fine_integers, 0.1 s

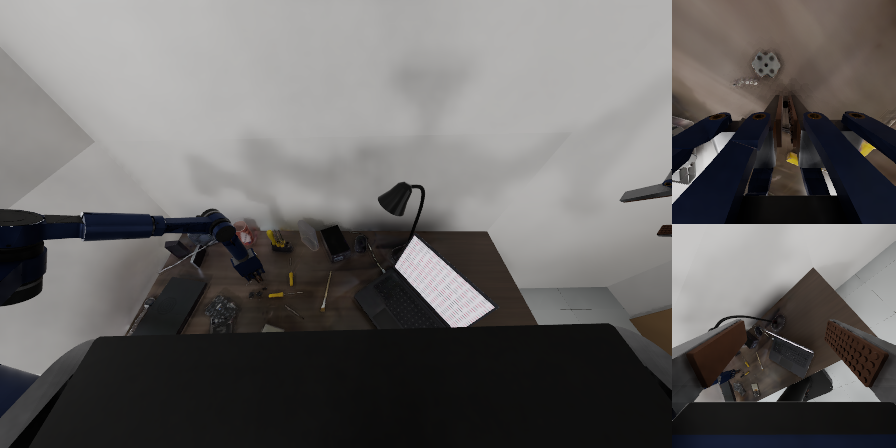R 254 -513 564, 54 12 -83, -54 -71 -45, 75. L 404 351 28, -1 0 -100, 55 -84 0, 6. Base. Camera 21 2 861, 62 2 -78, -2 -100 -4
25351,-51285,56376,-25540,9893,-6894,7540,40433,35138,2778,-30080,-8977,75,588,0,0,0

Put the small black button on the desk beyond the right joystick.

25350,-51310,56379,-25540,9896,-6892,7540,40304,35020,1935,-30080,-8977,75,249,-2,2,0
